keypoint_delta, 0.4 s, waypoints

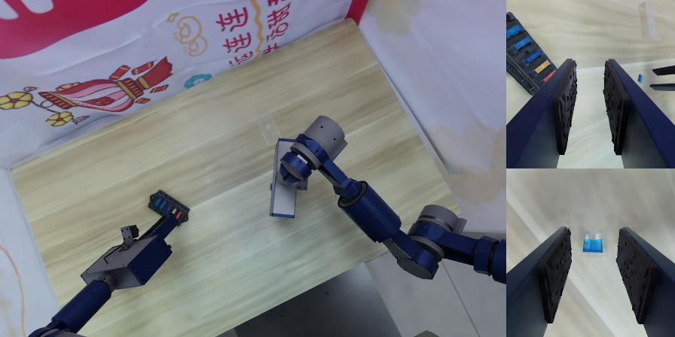R 70 824 86, 0 100 0, -10 0 -100, 31. L -176 740 -1, 40 71 58, 78 -59 19, 18. Camera 868, 1 99 16, 100 -1 0

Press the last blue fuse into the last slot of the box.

R501530500502500505499500496 L500500500
